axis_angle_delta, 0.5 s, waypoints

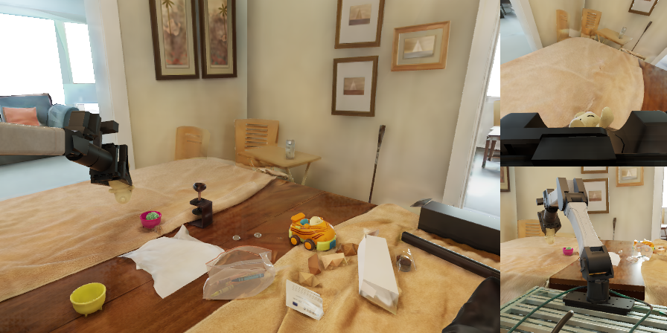R 499 433 124, 69 52 -51, 66 -74 15, 48. Camera 209 -451 427, 64 72 -28, 75 -66 1

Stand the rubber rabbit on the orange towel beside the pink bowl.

position: 0.4 0.5 -4.0; rotation: -0.63 0.78 0.01 3.2; gripper: 4.1
